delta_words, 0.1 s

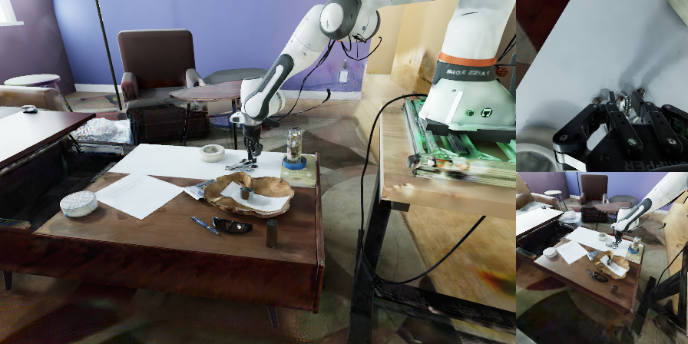R -25 595 1190, -1 100 -1, 50 0 -87, 31. Camera 621, 0 48 87, 100 0 0

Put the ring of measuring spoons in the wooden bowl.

R left 7 down 6 near 1 tipaway 1 ccw 1 close 1
